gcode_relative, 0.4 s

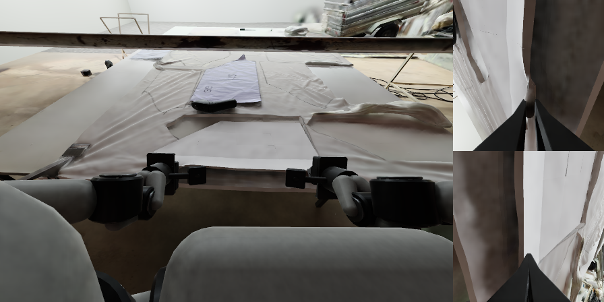R 343 -189 42, 76 1 -65, 65 0 76, 0. L 352 217 38, 75 -1 -66, -66 1 -75, 8. Base. Camera 63 61 409, 70 0 -72, 0 -100 1

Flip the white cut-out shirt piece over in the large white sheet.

T1 G91 G1 X-0.9 Y-1.7 Z-2.4 A0.1 B0.3 C-0.4 S0.0
T2 G91 G1 X0.7 Y-0.1 Z0.8 A0.0 B0.0 C0.0 S0.0
